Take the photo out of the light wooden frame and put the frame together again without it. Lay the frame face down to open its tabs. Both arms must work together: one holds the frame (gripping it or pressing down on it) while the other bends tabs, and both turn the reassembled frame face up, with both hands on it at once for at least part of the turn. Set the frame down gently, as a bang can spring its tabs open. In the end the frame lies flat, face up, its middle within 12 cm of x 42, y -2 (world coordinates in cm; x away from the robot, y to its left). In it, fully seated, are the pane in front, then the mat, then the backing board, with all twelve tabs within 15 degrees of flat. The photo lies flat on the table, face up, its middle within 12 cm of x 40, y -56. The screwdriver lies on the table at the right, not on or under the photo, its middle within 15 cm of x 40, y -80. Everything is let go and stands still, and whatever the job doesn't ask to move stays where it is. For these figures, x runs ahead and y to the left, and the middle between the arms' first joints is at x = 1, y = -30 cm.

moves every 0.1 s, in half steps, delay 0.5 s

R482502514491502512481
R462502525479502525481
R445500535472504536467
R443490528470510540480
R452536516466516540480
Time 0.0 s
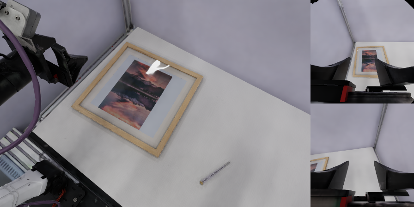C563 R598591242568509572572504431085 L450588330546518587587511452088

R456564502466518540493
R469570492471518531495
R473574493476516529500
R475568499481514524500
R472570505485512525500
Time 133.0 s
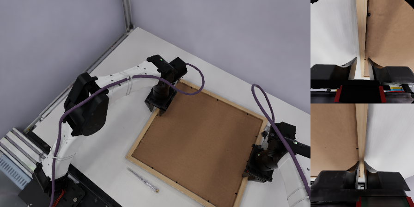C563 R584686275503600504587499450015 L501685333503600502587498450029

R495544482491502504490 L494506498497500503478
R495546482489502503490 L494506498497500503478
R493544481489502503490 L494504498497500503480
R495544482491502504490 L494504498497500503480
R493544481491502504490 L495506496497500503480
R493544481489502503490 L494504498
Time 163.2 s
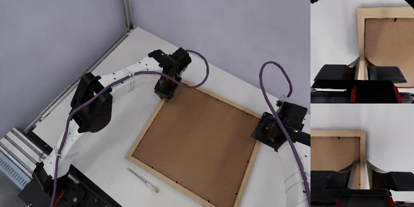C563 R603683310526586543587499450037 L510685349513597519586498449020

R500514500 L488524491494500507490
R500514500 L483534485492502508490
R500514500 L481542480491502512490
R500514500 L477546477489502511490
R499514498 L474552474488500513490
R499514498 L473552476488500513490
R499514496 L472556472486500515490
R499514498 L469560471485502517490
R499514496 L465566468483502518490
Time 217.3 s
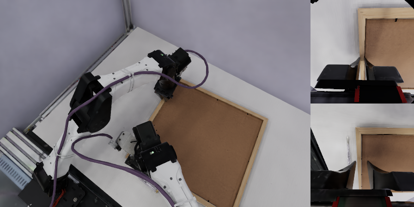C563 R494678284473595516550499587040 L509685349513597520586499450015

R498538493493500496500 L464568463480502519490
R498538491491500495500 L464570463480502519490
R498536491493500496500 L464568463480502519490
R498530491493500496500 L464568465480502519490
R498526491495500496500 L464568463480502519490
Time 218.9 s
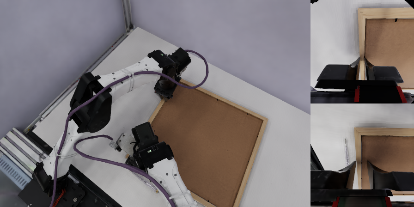C563 R494684284475596514549500587040 L509685349513597520586499450015

R499516489494500500485 L464570465480502519490
R504516499 L464568463480502519490
R504516499 L464568463480502519490
R504516499 L464570463480502519490
R504516499 L464568463480502519490
R504516499496500501478 L464568463480502519490
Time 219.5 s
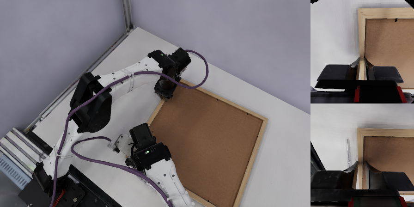C563 R493684282476596513549500587022 L509685349513597520586499450015

R502516499496500501478 L464568463480502519490
R506516502498500499484 L464568463480502519490
R507516504498500499485 L464568463480502519490
R507516504498500499485 L464570463480502519490
R507516504 L464568465480502519490
R507516504 L464570463480502519490
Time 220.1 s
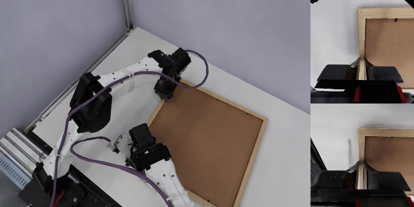C563 R492684282475596512549502587016 L509685349513597520586499450015

R508514502507500496490 L464568463480502519490
R506514502516500494490 L464568463480502519490
R508512502525502490490 L464568463480502519490
R509512505530502488490 L464568463480502519490
R510510503534502480490 L464568463480502519490
R510508503540502476490 L464568463480502519490
R510506503535502477490 L464570463480502519490
R510504503531502477490 L464568463480502519490
R511502505516502486514 L464570463480502519490
R511500505506502493500 L464568463480502519490
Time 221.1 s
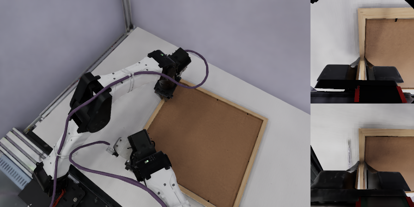C563 R492684282477594524549490587016 L509685349513597520586499450015

R512500503498502499510 L464568465480502519490
R513494506493502502500 L464570463480502519490
R511486505481502507510 L464568463480502519490
R509478505471500515512 L464568463480502519490
R514470502461500520509 L464568463480502519490
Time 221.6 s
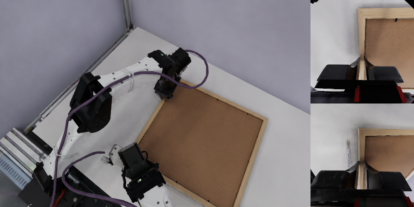C563 R492684281486592537547473584029 L509685349513597520586499450015

R519462493458500524500 L464568463480502519490
R525450486468498518500 L464570463480502519490
R524436482480496513500 L464570463480502519490
R515440481490494508500 L464568463480502519490
R506442491498494506500 L464568463480502519490
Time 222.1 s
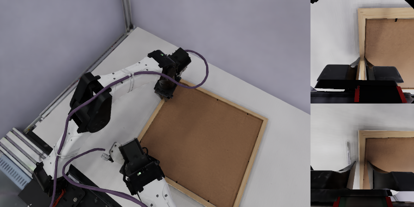C563 R492684283482594528549484586039 L509685349513597520586499450015

R501446502505494505500 L464570463480502519490
R500448508507494506500 L464568463480502519490
R499448512509494506500 L464568463480502519490
R498446514509496506500 L464568463480502519490
R501452513509496506500 L464568463480502519490
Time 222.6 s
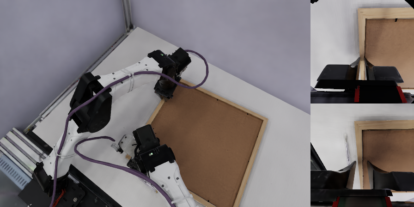C563 R496683281477596513552501586039 L509685349513597520586499450015

R502460509507498504500 L464568463480502519490
R505470505507500504500 L464568463480502519490
R501480504 L464568463480502519490
R499490502 L464570463480502519490
L464568463480502519490
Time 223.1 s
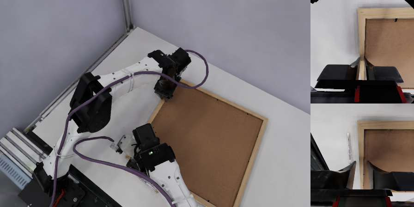C563 R495681281476596512550502587039 L509685349513597520586499450015

R500508500 L464570463480502519490
R500510500 L464570463480502519490
R500510500 L464568463480502519490
R500510500 L464568463480502519490
R500510500 L464568463480502519490
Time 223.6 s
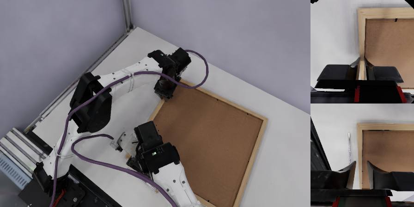C563 R496675282474595515550500587039 L509685349513597520586499450015

R500510500 L464568463480502519490
R501508498 L464568463480502519490
R501510496 L464570463480502519490
R501508496 L464568463480502519490
R501506498 L464568463480500519490
L464568463480502519490
L464570463480502519490
R525492484494500490500 L464568463480502519490
R548480470492500483500 L464568463480502519490
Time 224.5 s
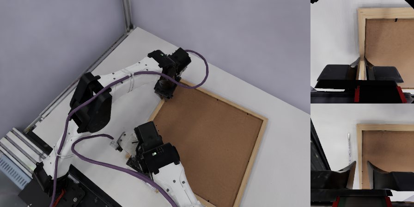C563 R496676282473595515550500587039 L509685349513597520586499450015

R550480468490500483500 L464568463480502519490
R565484460490500476500 L464568463480502519490
R570488457492498475500 L464568463480502519490
R570492455493498473500 L464568463480502519490
R558490464496498478500 L464570463480502519490
R549494474497498482500 L464568465480502519490
R543496479498498485500 L464568463480502519490
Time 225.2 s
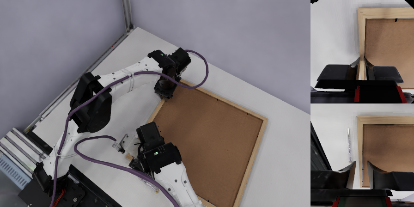C563 R500676279478597512551501586039 L509685349513597520586499450015

R541498478498496485500 L464568463480502519490
R536496481499496487500 L464570463480502519490
R533492486501496488500 L464570463480502519490
R530490490503498490500 L464568463480502519490
R529490493503498490500 L464568463480502519490
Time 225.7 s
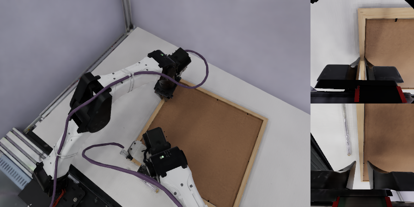C563 R507679273487599507551501586039 L509685349513597520586499450015

R527492493503498490500 L464570463480502519490
R524490496505498491500 L464568463480502519490
R519488497505498491500 L464568463480502519490
R516484502506498493500 L464568463480502519490
R513482506505498495500 L464570463480502519490
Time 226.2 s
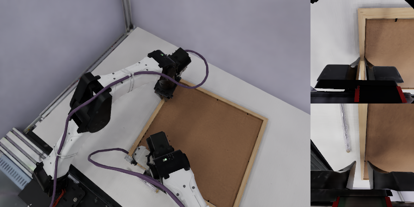C563 R512681270491600504550501586039 L509685349513597520586499450015

R514482504505498495500 L464568463480502519490
R512482503505498495500 L464568463480502519490
R510482501504498495500 L464568463480502519490
R508488500 L464568463480502519490
R505496495 L464568463480502519490
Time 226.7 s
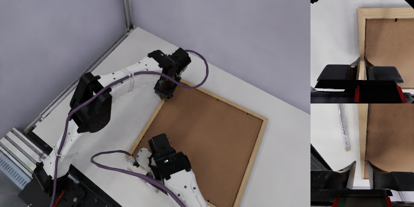C563 R513682269493600503550501586039 L509685349513597520586499450015

R504500495 L464570463480502519490
R502502494 L464568463480502519490
L464568463480502519490
L464570463480502519490
L464568463480502519490
